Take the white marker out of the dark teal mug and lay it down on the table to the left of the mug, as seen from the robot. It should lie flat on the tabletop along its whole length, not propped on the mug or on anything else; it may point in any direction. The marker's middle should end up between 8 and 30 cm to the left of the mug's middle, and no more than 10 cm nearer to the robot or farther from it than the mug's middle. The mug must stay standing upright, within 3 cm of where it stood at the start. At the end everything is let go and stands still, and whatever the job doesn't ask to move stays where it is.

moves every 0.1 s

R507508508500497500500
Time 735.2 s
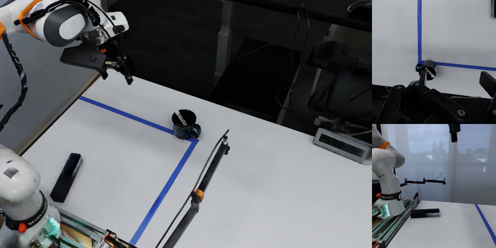C548 R450673444517598508409512541088e363611346

R514516516499493500500
R521524524499489501500
R527530529498487501500
R531532532498486501500
R526524526498488501500
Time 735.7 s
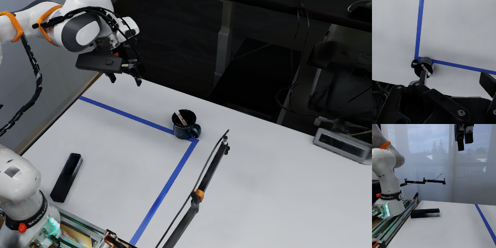C548 R455682451515598509405512529088e369608353

R527522527498488501500
R528521529498487501500
R530523532499485501500
R525518528499488501500
R526521528499487501500
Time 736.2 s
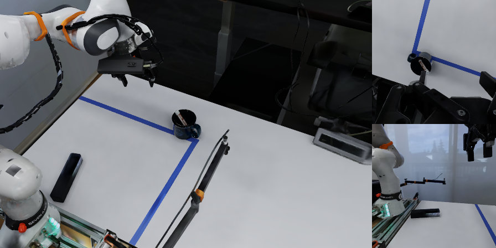C548 R463692459513599508402512515088e377605364

R527523530499486501500
R529526533499484502500
R525521527499487502500
R527523528498487501500
R528524530498485501500
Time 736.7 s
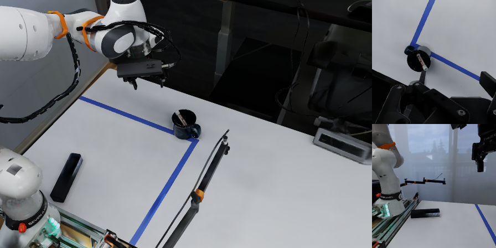C548 R470701467510599507401510498088e385605377

R529527533499483501500
R525521527499487501500
R526524527499486500500
R527526528499484500500
R527527529499482501500
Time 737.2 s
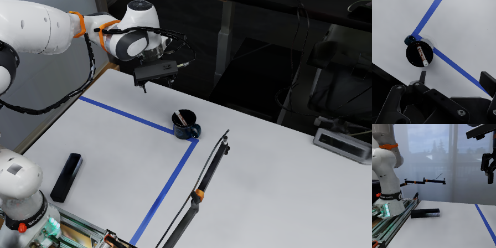C548 R476711476507600507402509480088e391608390

R529531529498481501500
R530534530498479501500
R529530527498481500500
R529533526498480500500
R529534527498478501500
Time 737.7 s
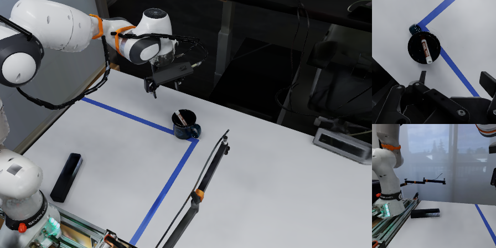C548 R483723483504600504410506457088e398613404

R524527523499482501500
R523530524499480501500
R522533524499478501500
R518524520500483501500
R518526519500482502500
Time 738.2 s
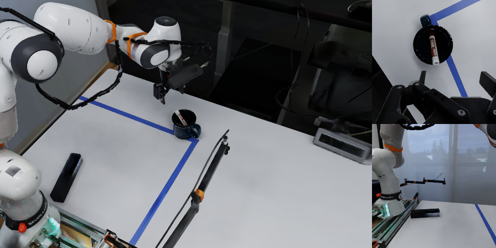C548 R488735488502600501423502436088e405621414

R516525517500481502500
R515522516500483502500
R512521514500486501500
R510518512501489501500
R509515511501491501500
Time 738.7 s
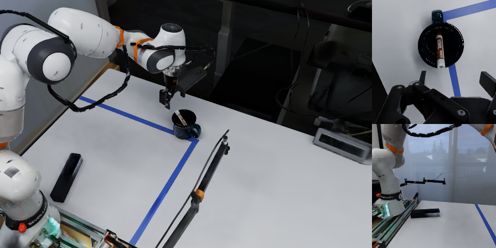C548 R490744491501600498435499424088e409626419

R509512510502493501500
R509510509502494501500
R508509509502495500500
R508509509502495500500
R507509509502495500500
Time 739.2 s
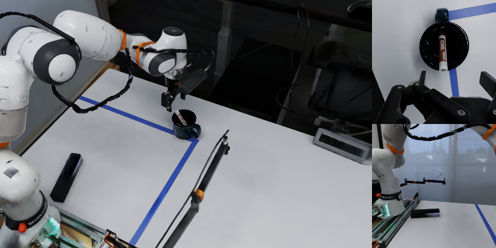C548 R491748492500600498440498420088e411629421

R507507508502496500500
R507504507502497500500
R507502507503498500500
R507500507503498500500
R507499507
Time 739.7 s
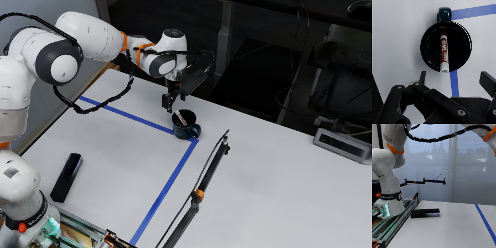C548 R491749492500600498442498419088e412630421

R506499507
R505499506
R503500504
R502501503
hold
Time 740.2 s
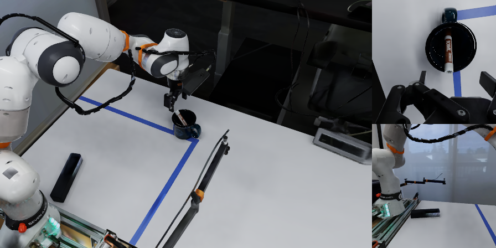C548 R493749493500600500443500418088e413630421

hold
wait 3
R498507499499504500500
R497514499499506500500
R496518499499508500500
R497516499499507500500
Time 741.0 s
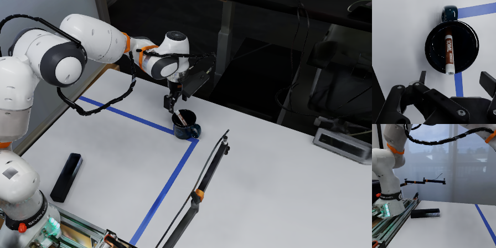C548 R492753494499600500441500420088e414632422

R496514499499507500500
R496511500499506500500
R497510500499506499500
R497510501500505499500
R497510500500505499500
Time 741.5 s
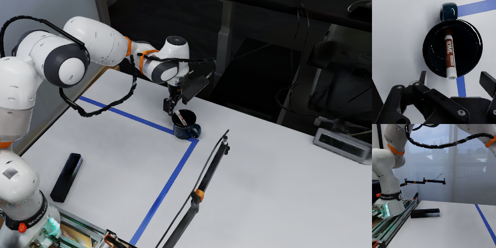C548 R492757494499600500438499422088e414634424

R497510500499504499500
R497508499499504500500
R497505499499503500500
R497502500499503499500
R498500500500503499500
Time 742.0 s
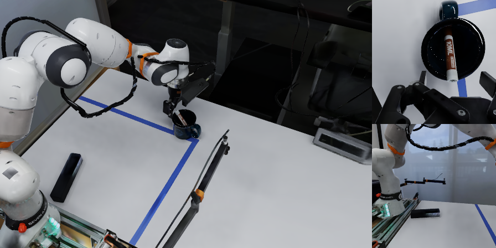C548 R492759494499600500437499422088e415635425

R498499500500503499500
R498500499499503499460
R497500499499502500460
R497500499499501500460
R498500498499501500460
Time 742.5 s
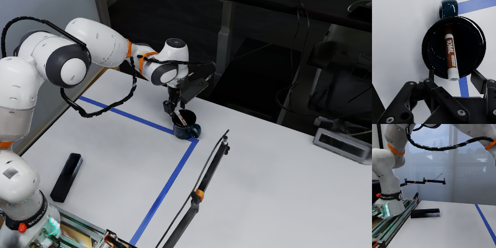C548 R492759494499600500435499424060e415635425

R499500497499500500460
R499500497499500500460
R500500497499500500460
R500499497499500500464
R500499497499500499475
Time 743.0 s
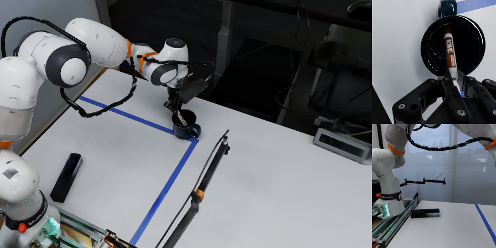C548 R491760494499600500435499424018e415635425

R500499497499500499482
R500499498499500499482
R500499498500500500482
R500499498
R500499498
R500499498
R500499498
R500499498
R500499498
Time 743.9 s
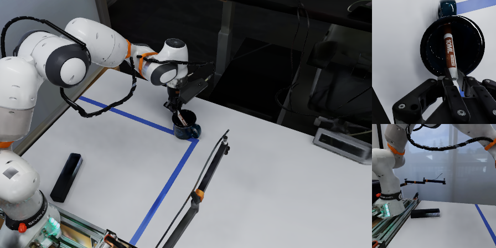C548 R491760494499600499435499424018e414634425

hold
hold
hold
hold
hold
R501499502
R501499502
R501499502
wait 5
R498489503
R495477506
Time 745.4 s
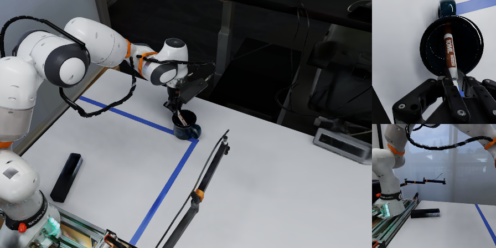C548 R492758494500600500435500424018e414633424

R487458511499499499490
R479443515
R468438519492500495490
R462439521488501490490
R458457522484502486490
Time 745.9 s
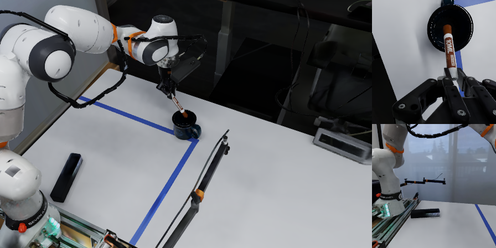C548 R484739501506600496437501422018e406627422

R457475523483503484490
R469490517486504486490
R475507515486504486490
R480518513486504485490
R485522513486504486490
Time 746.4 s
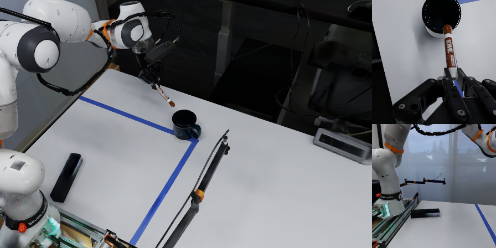C548 R469736508522596481437499422018e396626426

R486531515486504485490
R488536516486503484490
R490539516487503484490
R493543515487503484490
R495544514487503483490
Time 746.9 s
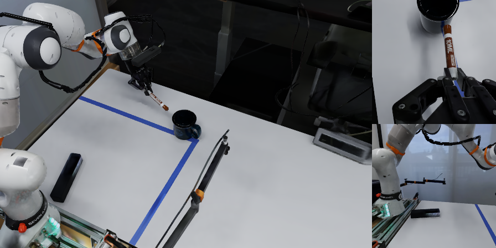C548 R461750512535588468437497422018e391636437

R498545513488503483490
R500546512488503483490
R501547511488503483490
R503544511489503484490
R505533511492502486490
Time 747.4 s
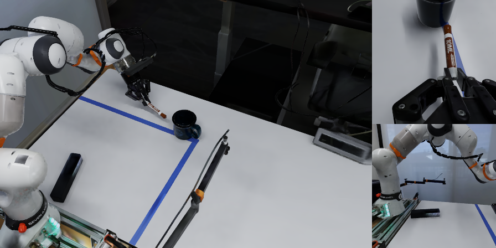C548 R458767513546577457436495423018e387651447

R506527510494502488490
R506522508496502490490
R506518507497502492490
R505516506498502492490
R505514505498502493490
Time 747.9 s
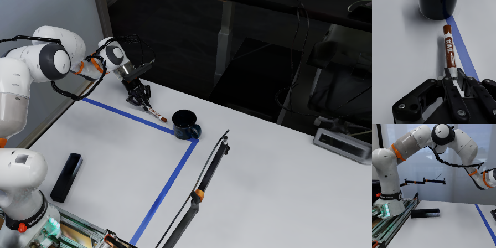C548 R458776515550574454436496423018e387661451

R504512504498502493490
R504511504498502493490
R504510504498502493490
R504510504498502493490
R503509504498502494490
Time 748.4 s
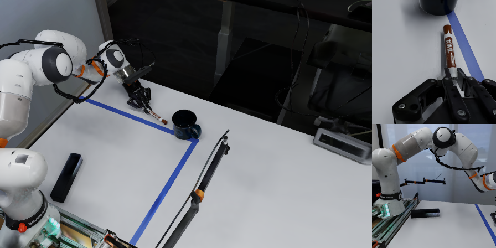C548 R458780515551572453436496424018e387665453

R503506503498502494490
R503504503499502494490
R503503503499502495490
R503503503499502495490
R503503502499501495490
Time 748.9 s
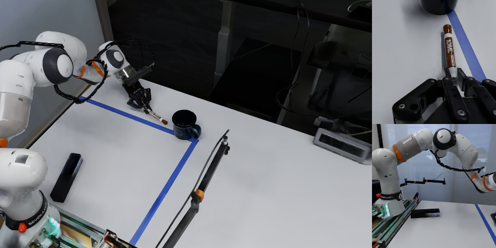C548 R459780515551571453435496424018e387667453

R503503502499501495490
R502503502500501496490
R501502502500501497490
R500500502
hold
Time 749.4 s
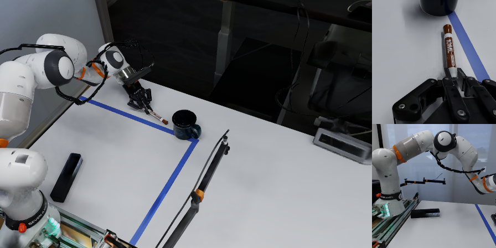C548 R459781515554569452434498425017e387669454

hold
hold
hold
hold
R500499499500500500540
R500499499500500500540
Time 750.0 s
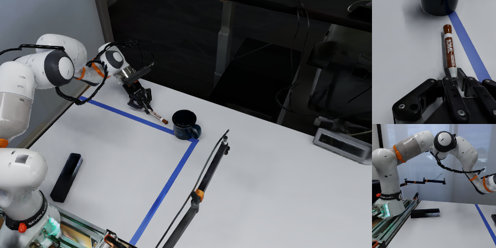C548 R459781516554569452434498425022e387669454

R499497500500500500540
R498495500500500500540
R495485503500500500540
R492476505500500501540
R487458508500500501534
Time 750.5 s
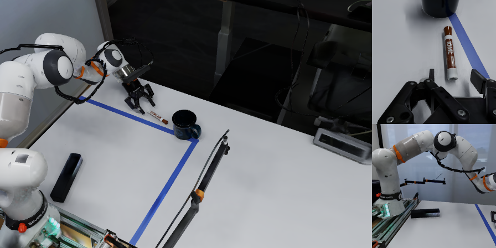C548 R459778517555569452434499424069e386668454

R483444511500500501524
R482438511499500502515
R482437511499500502505
R487456505499499503500
R493476501498499503500
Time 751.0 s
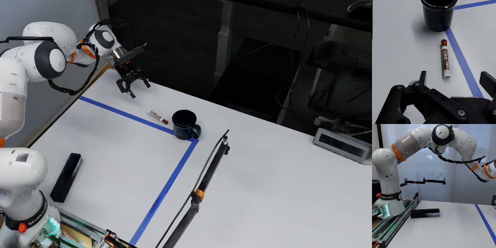C548 R453758523555569452433501425088e383660452

R497492497498498503500
R499500495498498503500
R499502495498498503500
R499502495498498503500
R499501496498499503500
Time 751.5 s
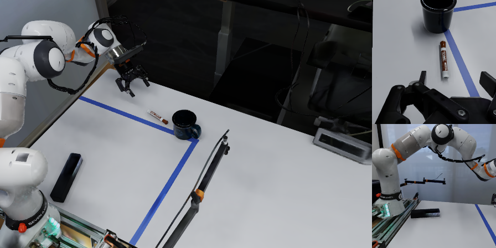C548 R453758522555568452434500425088e383659451

R499500498
hold
R498499499
R498499500
R498498500
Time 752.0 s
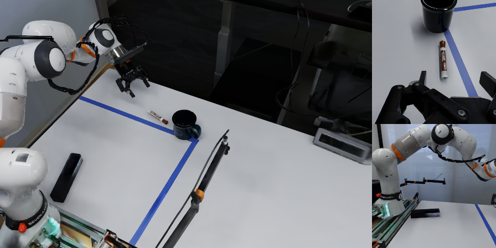C548 R453758522554569451434498424088e383659451

R498498500
hold
hold
hold
hold
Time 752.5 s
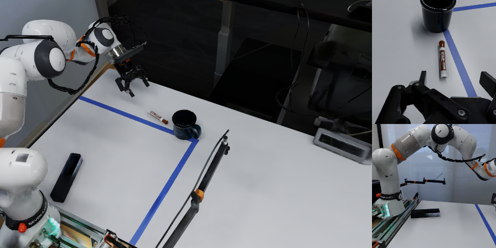C548 R453757522553569451434498425088e383659451

hold
hold
hold
hold
hold
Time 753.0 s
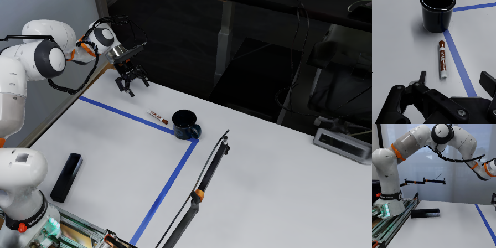C548 R453757522553569451434498425088e383659451

hold
hold
hold
hold
hold
